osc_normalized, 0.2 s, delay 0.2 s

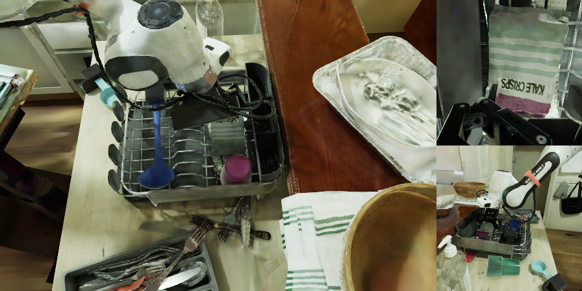R 726 186 94, 26 10 -96, -91 -30 -28, 84. Camera 816 -223 752, -10 45 -89, 97 22 0

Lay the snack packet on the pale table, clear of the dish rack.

[-0.016, -0.005, 0.007, -0.019, 0.056, -0.001, -0.99]
